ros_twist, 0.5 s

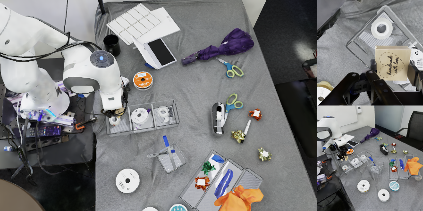R 312 -103 149, 0 -2 -100, 64 77 -2, 49. Camera 453 -558 1071, 3 45 -89, 100 -7 0

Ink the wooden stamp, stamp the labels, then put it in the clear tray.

twist: {linear: {x: 0.000, y: 0.001, z: 0.001}, angular: {x: 0.00, y: 0.00, z: 0.00}}
gripper: {position: 0.028}
